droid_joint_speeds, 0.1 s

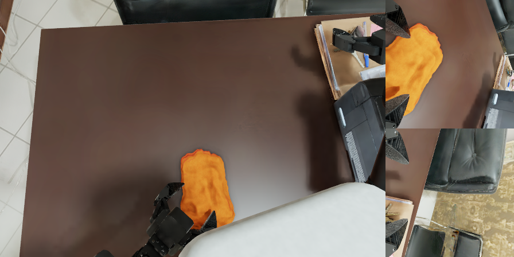R joints -21 -9 -12 -112 34 65 59, 595 -337 205, 79 20 -58, 27 -96 4, 92. L joints 40 37 -26 -143 2 35 0, 228 41 50, 58 -54 -61, -71 -71 -5, 92. Camera 154 64 852, 30 -2 -95, -6 -100 0

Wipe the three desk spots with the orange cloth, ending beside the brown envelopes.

[0.00, 0.00, 0.00, 0.00, 0.00, 0.00, 0.00, 0.00, 0.09, 0.11, -0.27, -0.02, 0.04, -0.11, 0.29, 0.00]
